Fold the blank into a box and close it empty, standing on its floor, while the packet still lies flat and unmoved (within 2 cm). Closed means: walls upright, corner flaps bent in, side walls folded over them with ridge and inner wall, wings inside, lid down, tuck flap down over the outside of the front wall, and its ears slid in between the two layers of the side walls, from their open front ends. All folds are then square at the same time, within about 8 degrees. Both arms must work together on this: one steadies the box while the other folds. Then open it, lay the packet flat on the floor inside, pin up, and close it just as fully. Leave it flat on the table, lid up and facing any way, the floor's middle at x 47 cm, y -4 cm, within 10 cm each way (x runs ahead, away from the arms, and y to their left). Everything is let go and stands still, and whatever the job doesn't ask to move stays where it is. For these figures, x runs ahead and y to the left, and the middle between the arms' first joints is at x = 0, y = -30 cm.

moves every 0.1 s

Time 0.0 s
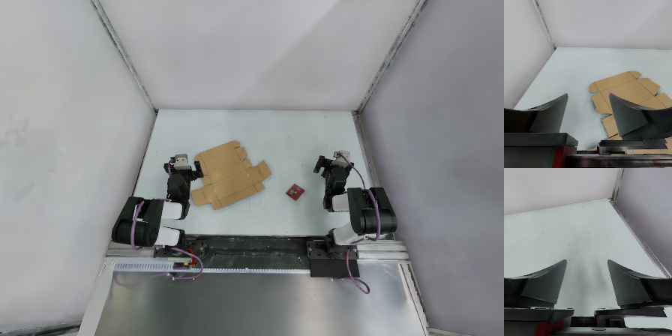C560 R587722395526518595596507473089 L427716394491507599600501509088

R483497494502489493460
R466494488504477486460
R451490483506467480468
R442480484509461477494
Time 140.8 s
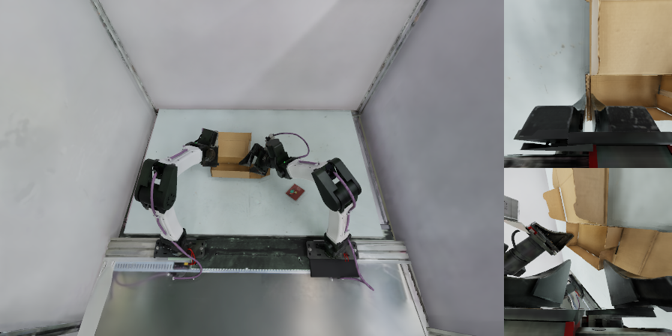C560 R490727393431556546561579493071 L452737401502587550600500496008

R501516506498501496500
R502516505498501496500
R502516504498501496500
R502515505499501497500
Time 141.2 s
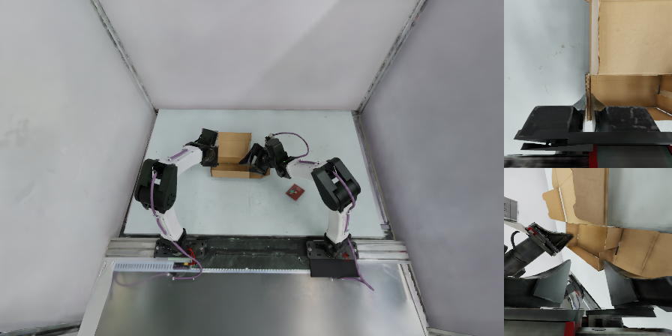C560 R489727393431557545561579493071 L452737401502587550600500496008

R502515505499501497500
R502513504499501497500
R502507504
R501501504
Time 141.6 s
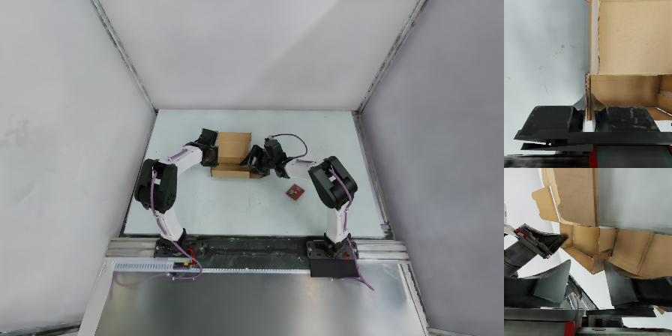C560 R490731393433559544563577491071 L452737401502587550600500496008

R501498503
R501499502
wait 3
R514491495
R527482490
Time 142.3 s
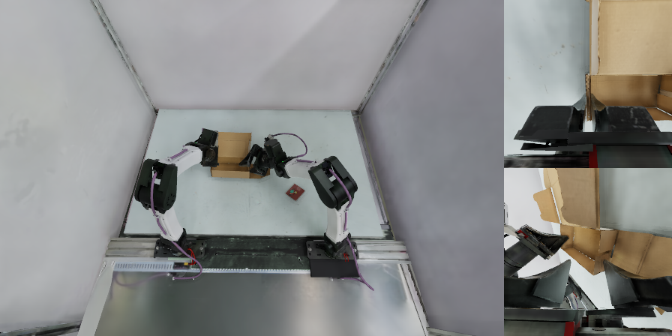C560 R490731394433560545563577492071 L452737401502587550600500496008

R538474487
R545467485
R543465485
R543481483
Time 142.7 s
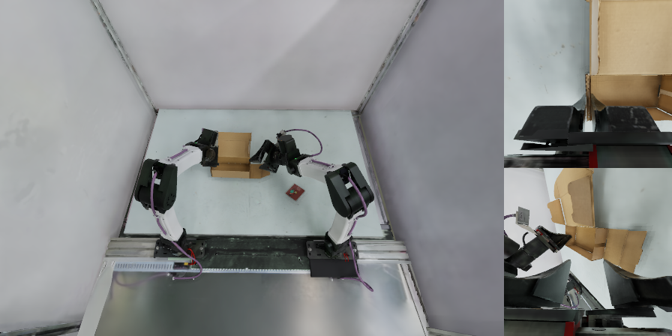C560 R503720394435558549563578492071 L452737401502587550600500496008

R545497482497497500500
R545509482496496500500
R536519485496496500500
R525521488498495501500
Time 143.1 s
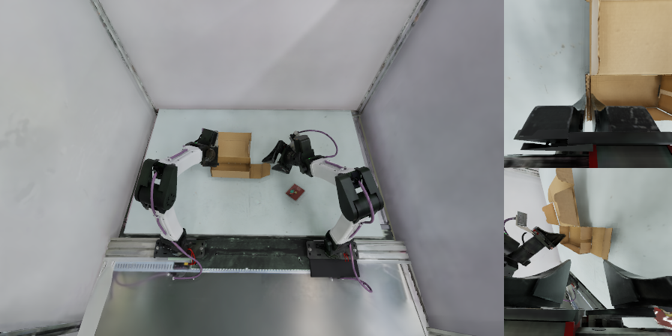C560 R517723393436560548564576489071 L452737401502587550600500496008

R515521490500495502500
R507515491500495502500
R502517494500496502500
R498517495500497502500
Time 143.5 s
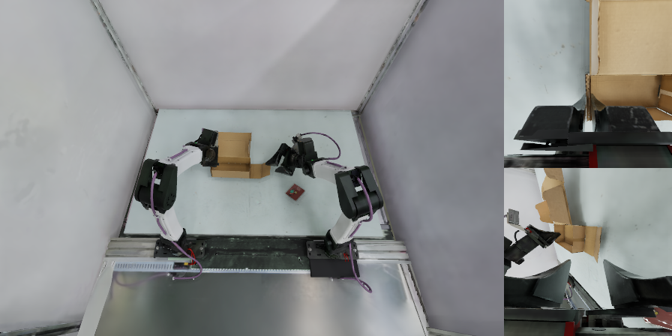C560 R520727393435560547564576490071 L452737401502587550600500496008

R498518495500497502500
R498518494499498502500
R498515494499498502500
R497512494500498503500
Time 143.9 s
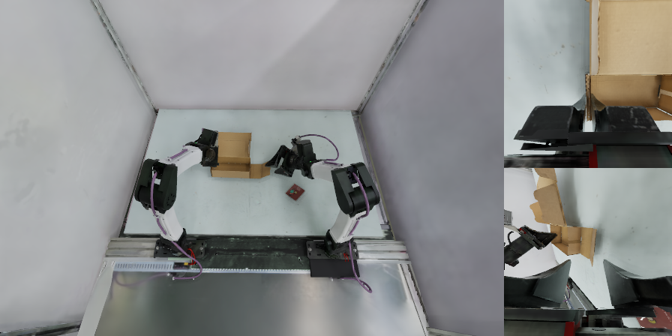C560 R520731393435560547564576491071 L452737401502587550600500496008

R497512494500498502500
R497513493499498502500
R498511493499498502500
R499509492498498502500
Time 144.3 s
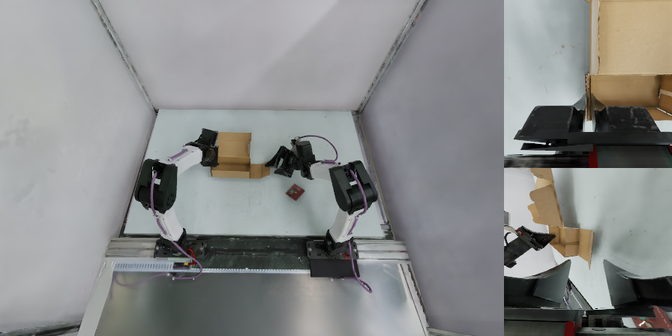C560 R519733394435560547564576491071 L452737401502587550600500496008

R499507492498498502500
R499506491498498502500
R498505491498498502500
R498505491498498502500
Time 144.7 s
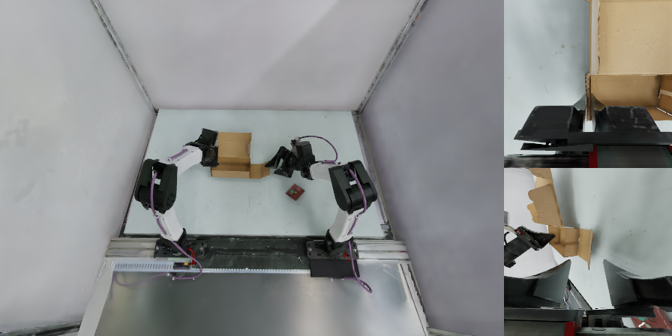C560 R519734393435559547564577492071 L452737401502587550600500496008

R499505492498498502500
R499503495
R500501497
hold
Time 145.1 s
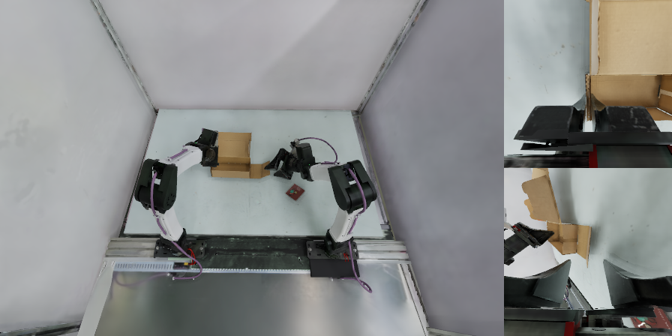C560 R519735392433559545563577492071 L452737401502587550600500496008

hold
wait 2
R495505501
R490510501
R484511502
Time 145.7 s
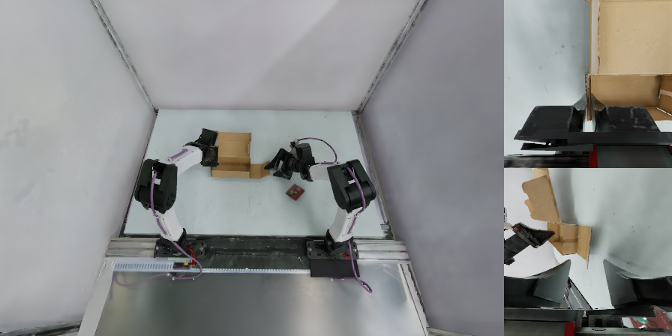C560 R518736392432559544562578492071 L452737401502587550600500496008

R479509501
R468503503
R461498508502503499500
R469498510502503499500
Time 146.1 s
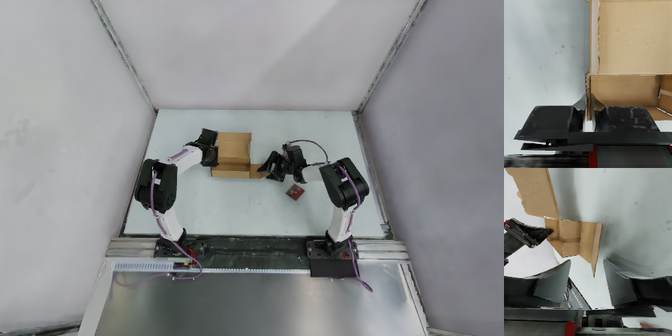C560 R508738390431559542562578493071 L452737401502587550600500496008

R475498511502504499500
R483499512501505498500
R480499512501504498500
R477498512502504498500
